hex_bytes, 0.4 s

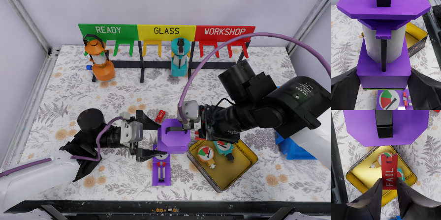R 117 486 207, -51 86 11, 2 -12 99, 21. L -5 543 213, 100 6 3, 2 14 -99, 68. Camera 708, 0 87 50, 100 -1 0

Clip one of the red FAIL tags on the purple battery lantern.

8057FD80A821800802FFF800800800800800800BB7
